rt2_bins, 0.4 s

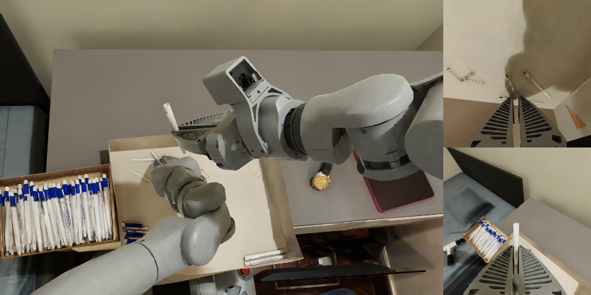R 610 -30 322, 36 48 -80, 66 -73 -14, 8. L 667 -2 18, 57 18 -80, -31 95 0, 10. Camera 372 27 881, 34 -19 -92, -14 -98 15

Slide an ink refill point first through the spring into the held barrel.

0 128 128 128 128 128 128 245 128 128 127 128 128 128 252
